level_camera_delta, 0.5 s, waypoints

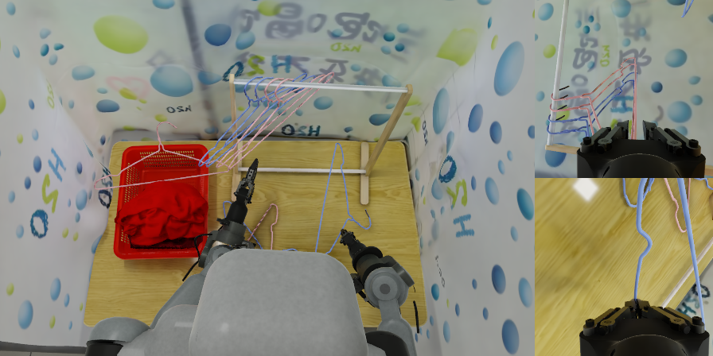R 216 1246 346, -15 76 64, -63 -57 53, 4. L -33 1123 504, 33 -18 92, 3 98 18, 21. Camera 1352, 0 93 38, 100 0 0

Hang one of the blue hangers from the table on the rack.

R475474527501507526496 L570494494492516487511
